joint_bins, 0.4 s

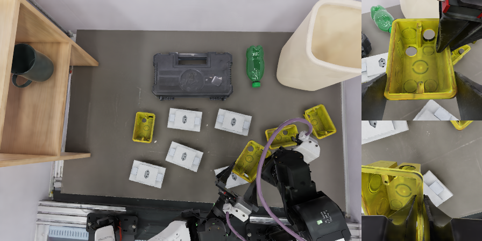R joints 19 74 71 -60 12 47, 270 -216 188, 47 -4 -88, -45 -87 -20, 8. L joints -77 111 58 57 -45 1, 238 -157 182, 85 -53 4, -53 -85 2, 75. Camera 314 -1 861, 11 6 -99, 4 -100 -6

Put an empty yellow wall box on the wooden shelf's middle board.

129 127 138 117 130 129 100 127 129 129 128 125 128 99
